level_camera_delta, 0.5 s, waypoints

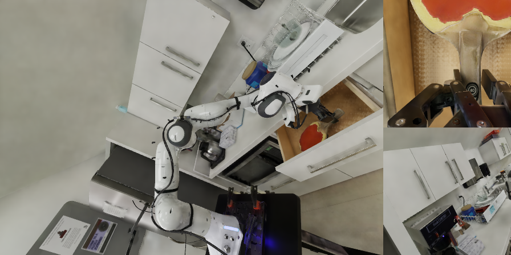R 100 621 630, -3 100 -3, 44 4 90, 33. Camera 544, -31 16 94, 45 89 0

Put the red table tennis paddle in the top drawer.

R519571504503500497467
